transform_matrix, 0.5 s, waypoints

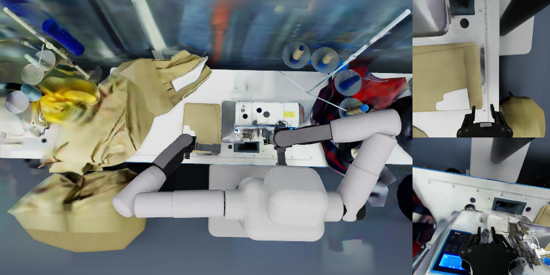R 266 -45 154, 12 -5 -99, -14 99 -7, 25. L 215 353 57, -2 6 -100, -100 2 2, 38. Camera 79 250 1416, 15 1 -99, 3 -100 0
right matrix: -0.983 -0.136 0.124 0.266 -0.143 0.988 -0.050 -0.045 -0.115 -0.066 -0.991 0.154; gripper: 0.025
left matrix: -0.021 -1.000 -0.017 0.215 -0.998 0.020 0.060 0.353 -0.060 0.018 -0.998 0.057; gripper: 0.038

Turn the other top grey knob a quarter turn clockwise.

right matrix: -0.984 -0.135 0.119 0.254 -0.141 0.989 -0.049 -0.045 -0.111 -0.065 -0.992 0.153; gripper: 0.023
left matrix: -0.022 -1.000 -0.016 0.215 -0.998 0.021 0.060 0.353 -0.059 0.017 -0.998 0.057
